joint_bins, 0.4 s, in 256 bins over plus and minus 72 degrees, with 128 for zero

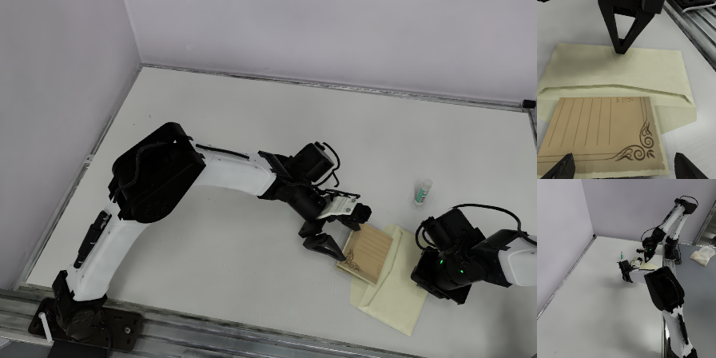R joints 40 81 32 -24 -1 62, 192 -236 20, 20 18 -96, 34 91 25, 0. L joints -50 130 87 -10 46 42, 243 -75 56, -30 -76 -57, -94 33 4, 77. Camera -215 9 863, 59 10 -80, 16 -99 0

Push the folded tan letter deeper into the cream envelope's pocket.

128 128 128 128 128 128 0 127 129 129 129 128 127 217
